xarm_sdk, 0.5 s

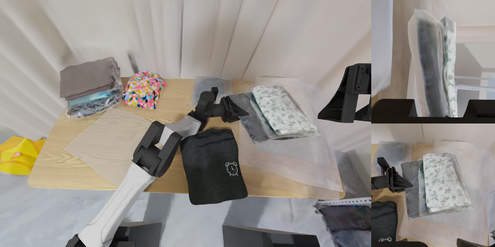R 303 -291 302, 65 1 -76, 0 -100 0, 73. L 479 -194 54, 19 -98 -4, 1 -4 100, 18. Camera 98 46 571, 54 2 -84, 4 -100 0
right.set_servo_cartesian([302.6, -290.6, 301.7, -179.7, -40.4, 0.0])
right.set_gripper_position(844)
left.set_servo_cartesian([479.2, -194.2, 54.4, 92.1, 0.0, 10.7])
left.set_gripper_position(207)

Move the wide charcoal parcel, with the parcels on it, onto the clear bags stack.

right.set_servo_cartesian([302.8, -290.6, 301.9, -179.7, -40.4, 0.0])
left.set_servo_cartesian([484.1, -194.8, 72.9, 102.2, -1.0, 12.6])
left.set_gripper_position(571)
